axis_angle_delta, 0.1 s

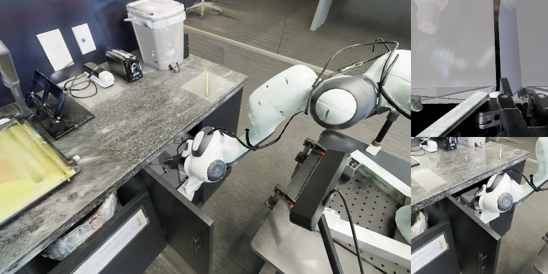R 789 215 154, 80 -6 -59, 8 100 0, 12. Camera 278 548 909, 46 -52 -72, -74 -67 0

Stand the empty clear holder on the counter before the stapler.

position: 0.0 0.0 0.0; gripper: 0.0
